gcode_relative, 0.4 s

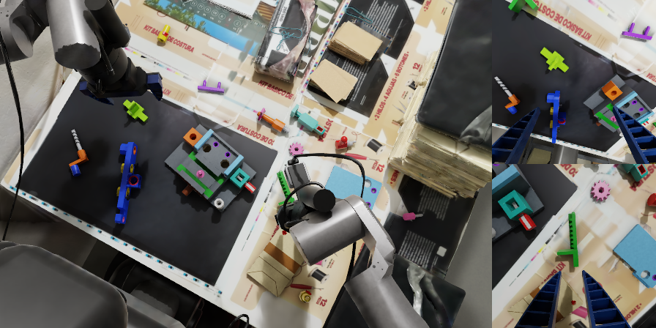R 361 -232 98, 18 18 -97, 68 -73 -1, 29. L 408 200 169, -1 -9 -100, 50 -86 7, 102. Camera 229 -168 971, 19 10 -98, 44 -90 0

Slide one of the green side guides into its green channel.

T1 G91 G1 X3.0 Y-7.1 Z-11.0 A0.0 B-0.6 C1.6 S29.4
